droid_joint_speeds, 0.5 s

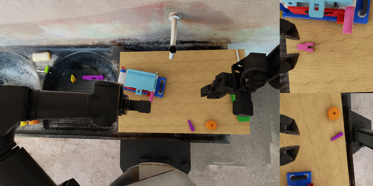R joints 82 -117 -75 -95 -10 -52 74, 356 -220 150, -22 30 -93, 19 95 26, 24. L joints 63 146 56 -129 79 62 -10, 317 137 62, 0 -1 -100, -99 11 0, 31. Camera 281 -5 890, 12 9 -99, 1 -100 -9

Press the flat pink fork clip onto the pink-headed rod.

[0.00, 0.00, 0.00, 0.00, 0.00, 0.00, 0.00, 0.73, 0.06, 0.02, -0.02, 0.03, -0.03, -0.02, 0.03, 0.70]
